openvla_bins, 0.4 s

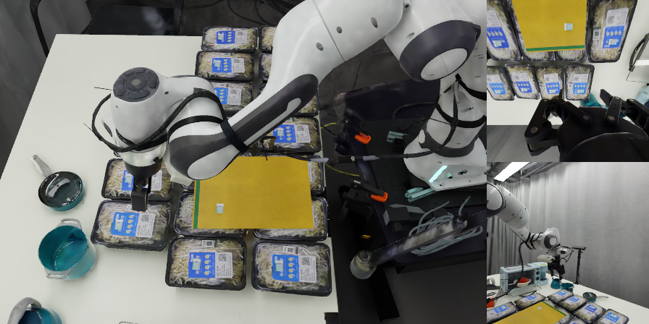R -213 62 942, -14 53 84, -4 84 -54, 87. Camera 1036, 0 -55 -84

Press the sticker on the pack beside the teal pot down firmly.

done
